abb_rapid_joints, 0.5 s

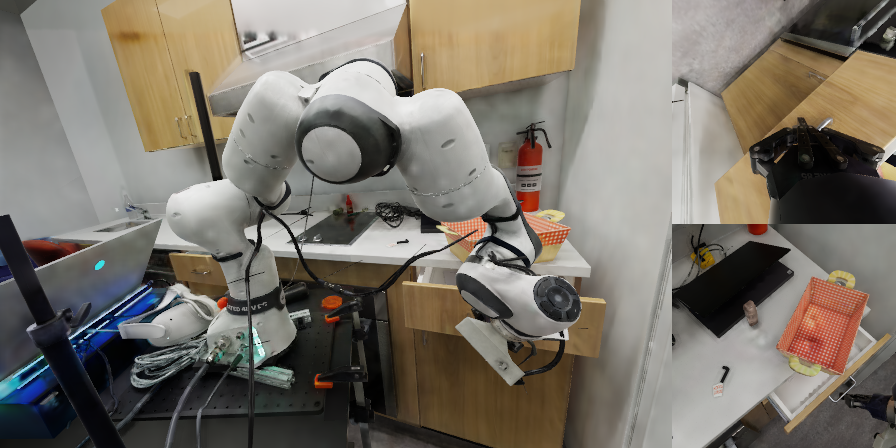R joints -38 55 33 -115 33 149 -79, 546 91 62, 1 69 -72, -56 60 57, 0. Camera 268 -541 573, -11 96 -27, 99 8 -13
MoveAbsJ [-37.7,54.7,32.8,-114.7,32.7,149.0,-78.9], vmax, fine, tool0;
g_MoveTo 0.5;

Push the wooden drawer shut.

MoveAbsJ [-29.8,59.2,35.8,-108.6,35.0,152.8,-72.5], vmax, fine, tool0;
g_MoveTo 0.0;
